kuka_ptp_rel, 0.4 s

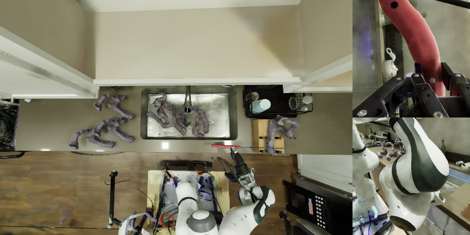R joints -59 -7 -18 -153 79 83 -53, 339 -244 160, 90 43 3, -1 -5 100, 31. Camera 420 54 1150, 9 6 -99, 5 -100 -6

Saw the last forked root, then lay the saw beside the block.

PTP_REL {A1 0.84, A2 1.87, A3 0.65, A4 0.64, A5 1.25, A6 0.08, A7 -1.09}
GRIP(0.0)
